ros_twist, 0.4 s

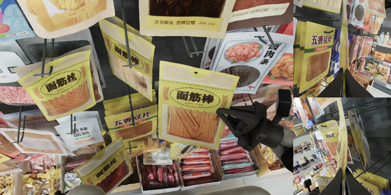R 237 -125 1173, 55 82 16, 81 -49 -32, 3. L 186 227 895, 53 -81 25, -85 -49 20, 3. Camera 19 85 1689, 48 -9 -87, -18 -98 0

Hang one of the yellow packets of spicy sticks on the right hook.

right_twist: {linear: {x: 0.030, y: -0.003, z: 0.008}, angular: {x: 0.00, y: 0.00, z: 0.00}}
right_gripper: {position: 0.000}
left_twist: {linear: {x: 0.000, y: 0.000, z: 0.000}, angular: {x: 0.00, y: 0.00, z: 0.00}}
left_gripper: {position: 0.000}
